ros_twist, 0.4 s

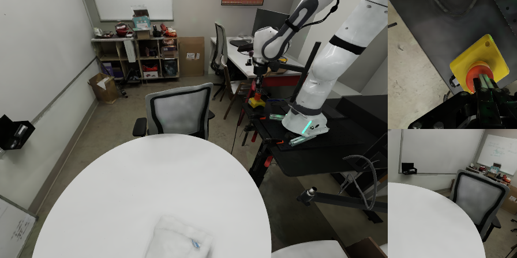R 117 -264 223, -17 9 -98, 56 83 -2, 0. Camera 641 609 694, -10 -76 -65, -99 12 1

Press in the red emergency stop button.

twist: {linear: {x: 0.000, y: 0.002, z: -0.011}, angular: {x: 0.00, y: 0.00, z: 0.00}}
gripper: {position: 0.000}
